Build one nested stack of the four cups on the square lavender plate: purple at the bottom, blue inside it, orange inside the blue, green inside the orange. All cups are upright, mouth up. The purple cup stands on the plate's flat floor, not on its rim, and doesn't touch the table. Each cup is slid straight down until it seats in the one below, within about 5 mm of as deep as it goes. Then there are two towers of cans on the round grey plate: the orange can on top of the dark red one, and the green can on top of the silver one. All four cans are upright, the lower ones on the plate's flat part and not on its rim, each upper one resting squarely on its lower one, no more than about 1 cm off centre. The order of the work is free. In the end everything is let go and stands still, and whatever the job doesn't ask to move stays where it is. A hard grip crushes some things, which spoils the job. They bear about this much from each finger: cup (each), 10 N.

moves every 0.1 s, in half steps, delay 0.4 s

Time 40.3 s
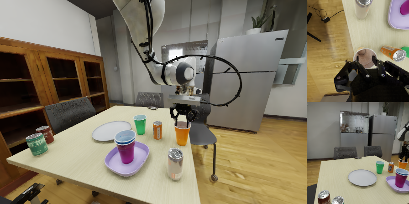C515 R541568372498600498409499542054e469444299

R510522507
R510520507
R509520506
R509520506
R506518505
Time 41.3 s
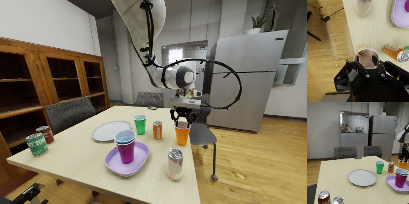C515 R542571373500600500409500542054e470445299

R496448498
R476418491
R454390482
R421376466
R392372451
R403402452
R400420445
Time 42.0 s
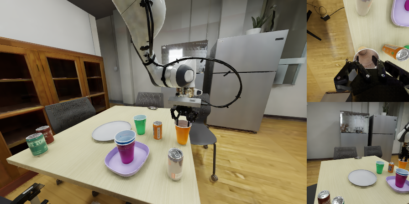C515 R542568374500600501409500542054e469443299

R403432442494504499500
R405440441494504499500
R401438444496504498500
R400434445
R404436447
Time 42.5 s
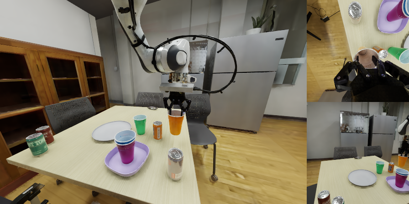C515 R531552371499600502409498541054e461430292

R402438445498502494500
R402438445498502494500
R405442446498502494500
R404440447
R404440447499502496500
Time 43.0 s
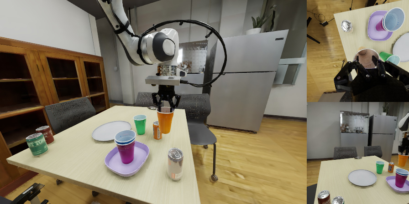C515 R516545365497600501409497541054e453421284

R408442449499502496500
R407442444499504496500
R406442443498504494500
R409444443498504494500
R405448441498502494500
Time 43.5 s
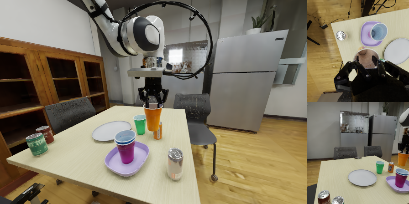C515 R500538360497600500409497541054e444413274

R406452440
R412458441
R431464447495504496500
R448484454495504496500
R463500460495504496500
